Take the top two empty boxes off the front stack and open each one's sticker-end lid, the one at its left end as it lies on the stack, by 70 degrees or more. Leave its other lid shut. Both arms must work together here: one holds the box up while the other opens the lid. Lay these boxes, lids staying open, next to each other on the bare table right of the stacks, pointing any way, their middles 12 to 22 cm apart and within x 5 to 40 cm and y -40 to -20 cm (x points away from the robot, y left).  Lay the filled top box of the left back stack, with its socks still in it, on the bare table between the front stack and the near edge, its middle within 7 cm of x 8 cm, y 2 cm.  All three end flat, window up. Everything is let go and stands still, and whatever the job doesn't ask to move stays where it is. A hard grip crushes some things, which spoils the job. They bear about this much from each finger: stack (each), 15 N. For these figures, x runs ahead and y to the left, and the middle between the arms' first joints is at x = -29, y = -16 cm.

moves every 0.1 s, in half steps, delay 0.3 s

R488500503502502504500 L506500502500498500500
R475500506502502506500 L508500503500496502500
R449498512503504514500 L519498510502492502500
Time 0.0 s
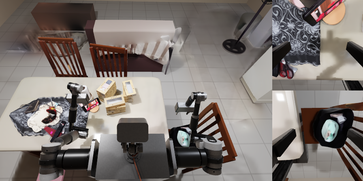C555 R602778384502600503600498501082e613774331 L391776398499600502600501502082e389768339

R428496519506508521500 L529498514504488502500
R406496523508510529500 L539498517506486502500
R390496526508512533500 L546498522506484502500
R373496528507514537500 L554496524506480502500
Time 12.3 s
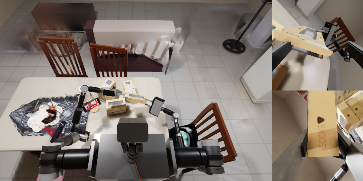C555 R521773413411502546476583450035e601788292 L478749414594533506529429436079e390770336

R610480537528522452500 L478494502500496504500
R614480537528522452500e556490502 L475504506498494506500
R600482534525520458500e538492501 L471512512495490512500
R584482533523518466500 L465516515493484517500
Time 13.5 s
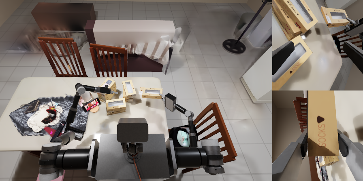C555 R558777428436526572518597482035e618785290 L458756421573563525567437461070e380766338

R498576502 L458536497490480525494
R498558500 L452544494490476527494
R500538500 L451550490490476527494
R500524500 L451552486488476527494
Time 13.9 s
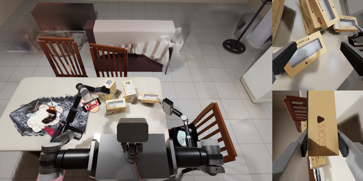C555 R557798429435526571518596481035e613787287 L449763421555578530584449478062e379765339

R500512502 L453552486488476527494
R498508502 L455550487490478525494
R496504504494500496521 L463546487490482521494e511510493
R496500506489500491521 L467542489492484519495e515510493
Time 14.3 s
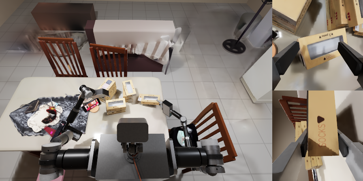C555 R557803429435526572518597481035e612787286 L440772419535588532593464497055e377765339

R495502510483500485523 L479528492495488514500
R491510511478500478517 L487520493495492508500
R493512510474498474513 L494510498
R495514508472498472508
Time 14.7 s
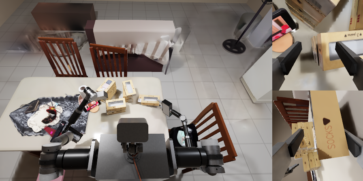C555 R556805430438537569524593472068e613786291 L430782417515594530597481512049e378766339

R504508502480500478500e492494546
R510500495489500487500e494498522
R517500483494500494500
R524498476496500496500
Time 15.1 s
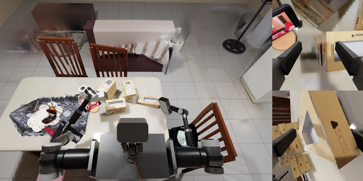C555 R555808430446560559541580456080e616785300 L430783417513595529597482514049e378766338

R528496472
R528490472
R524478476
R520468479
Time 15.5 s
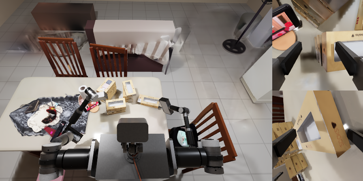C555 R558808426448564557543577453080e617785300 L430783417513595529597482514049e378766338

R511478491
R504494498
hold
Le508504497
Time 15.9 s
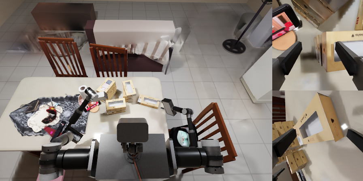C555 R563802422448564557544577454080e621784297 L430783417513595529597482514049e379766338

Le508504499
hold
hold
hold
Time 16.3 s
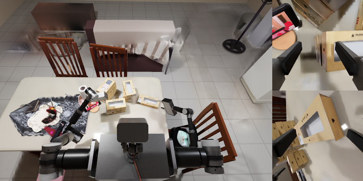C555 R563802422448564557544577454080e621784297 L430783417513595529597482515048e379766338

R496482500500498500500 L500498500500500500494
R490464497502496502500 L500500500500500500494
R482446499506492506500 L500500500500500500488
R476436496507488509500 L500500500500500500489
R468446494507488509500 L500500500500500500485
R462460493507490509500 L500500500500500500488
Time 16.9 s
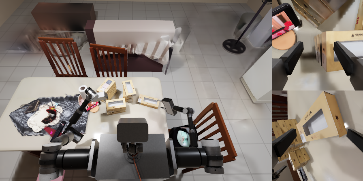C555 R560797421445562556543578455080e621784299 L430783417513595529597482515038e379766338

R431472485507488509500 L500500500500500500486
R403478479507488509500 L500500500500500500489
R376480472507488509500e424514492 L500500500500500500492
R360482469507486509500e412514491 L500500500500500500494
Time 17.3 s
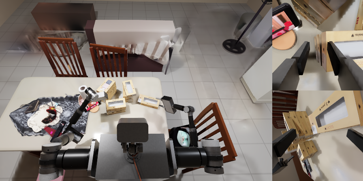C555 R552787420437555555541584463080e618784300 L430783417513595529597482515018e379766338

R350482466507486511500
R350484464507488511500
R362488465507488509500
R374490468505488508500 Le510504497
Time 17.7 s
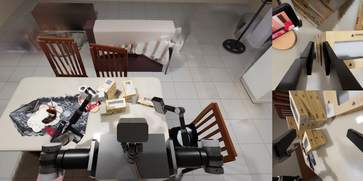C555 R524783414428547551538588472080e604786299 L430783417513595529597482515011e380766338

R407494479504492506500e438498491 Le510506497
R437494485502496502500e451498490
R469496492
R490498497
